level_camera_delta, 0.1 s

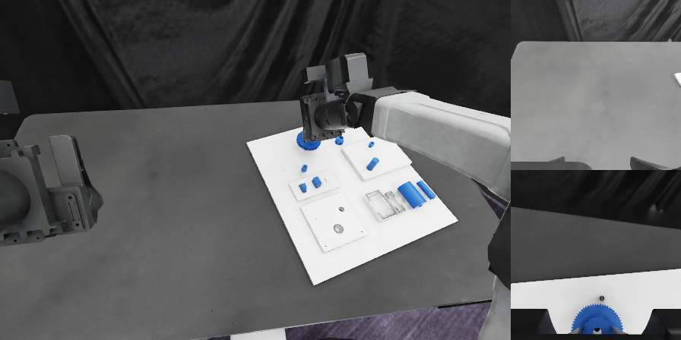R 158 470 409, -19 75 64, 96 0 28, 30. L -233 304 135, -11 68 72, 99 1 15, 74. Camera 536, 3 84 54, 100 -4 0

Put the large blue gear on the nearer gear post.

R500514500497500499485 L500500500500500500500
